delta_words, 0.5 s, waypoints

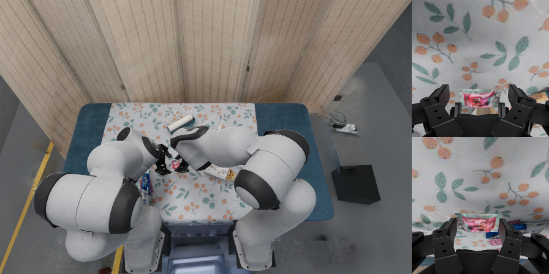R -122 1071 448, -57 82 -1, 2 0 -100, 53. L -163 1073 446, 42 91 1, -2 0 100, 75. Camera 1177, 1 87 49, 100 -1 0

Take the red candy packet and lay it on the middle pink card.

R right 0 tipaway 0 close 10 L right 6 down 4 away 2 tipaway 0 close 28
